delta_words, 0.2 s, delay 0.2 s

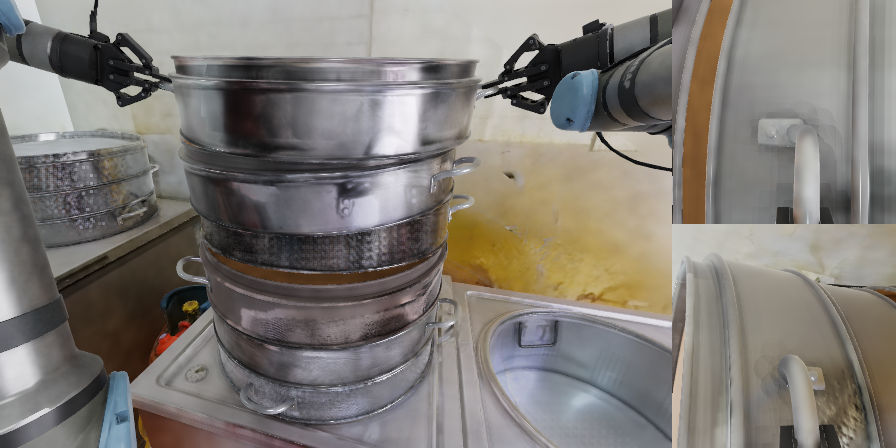R 290 14 660, -71 30 64, 40 92 1, 12. L -325 5 685, 95 27 17, 29 -96 -6, 11. Camera 581, 0 40 92, 100 0 0

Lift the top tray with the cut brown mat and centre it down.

R left 2 up 11 tipright 2 close 12 L left 2 down 7 away 1 tipnear 1 cw 1 tipright 1 close 11
